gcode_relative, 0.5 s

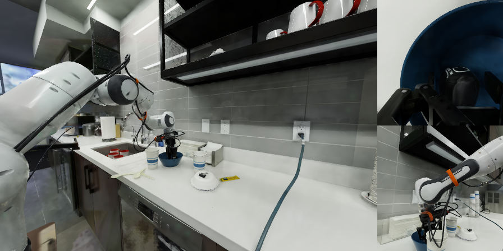R 647 205 32, -10 -22 -97, 26 93 -24, 65. Camera 111 -438 359, 74 67 -9, 67 -74 0

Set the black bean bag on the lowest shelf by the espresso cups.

G91 G1 X0.5 Y0.3 Z-0.3 A-0.3 B0.2 C0.3 S64.5
